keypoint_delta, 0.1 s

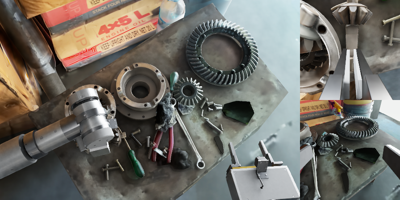R 310 759 142, -8 37 93, 100 3 7, 80. L -98 825 188, 0 100 0, 24 0 -97, 4. Camera 938, 6 94 34, 100 -6 0

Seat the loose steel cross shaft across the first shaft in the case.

R500500500504500500495499500 L500511500499499504501499496
